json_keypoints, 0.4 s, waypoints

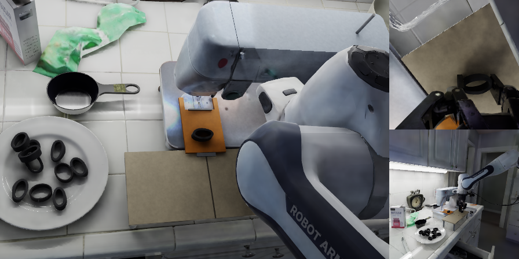R 649 -89 91, -1 1 -100, -87 50 2, 38. Camera 457 198 709, 41 -27 -87, -12 -96 25
{"arm": {"points": [650.5, -90.4, 211.2, 674.1, -103.1, 90.7, 624.0, -74.6, 91.7]}}

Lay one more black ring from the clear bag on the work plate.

{"arm": {"points": [650.6, -90.9, 207.7, 680.5, -108.1, 87.5, 619.3, -73.1, 87.9]}}
